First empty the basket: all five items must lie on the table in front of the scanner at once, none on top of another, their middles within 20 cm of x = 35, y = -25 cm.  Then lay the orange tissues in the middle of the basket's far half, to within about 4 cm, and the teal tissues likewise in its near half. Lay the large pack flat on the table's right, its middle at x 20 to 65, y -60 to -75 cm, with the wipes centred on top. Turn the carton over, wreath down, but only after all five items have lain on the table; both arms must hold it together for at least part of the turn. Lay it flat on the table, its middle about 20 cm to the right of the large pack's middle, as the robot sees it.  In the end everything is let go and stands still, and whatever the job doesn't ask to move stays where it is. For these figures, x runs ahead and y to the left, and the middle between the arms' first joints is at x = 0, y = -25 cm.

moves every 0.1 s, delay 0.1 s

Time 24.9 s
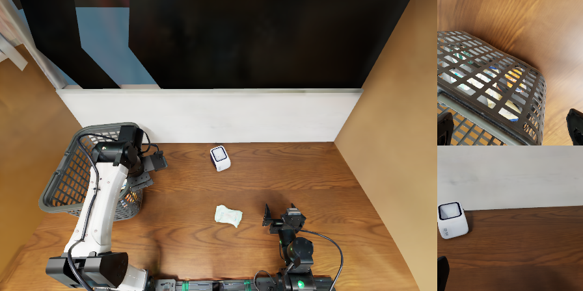C548 R566670326498503600600500502098 L427638341483593533548537421080

L461477499508492497500
L461482501506492497500
L460490502504492496500
L460495502503491496500
L462502502502491496500
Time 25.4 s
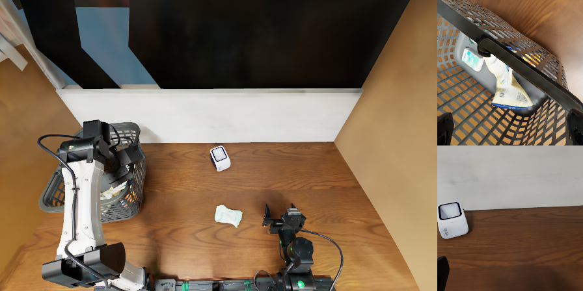C548 R566670326498503600600500502098 L409635342482592536561538431080

L463505504502491496500
L466510506503490497500
L467514506502490497500
L472521504501489496500
L473528503499488495500
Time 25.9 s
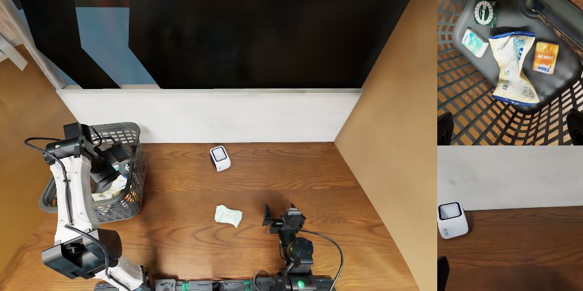C548 R566670326498503600600500502098 L396642345482592534571536440080

L475533503498488495500
L476533502498487495500
L478534502499487496500
L479534502499487497500
L482535501498487497500
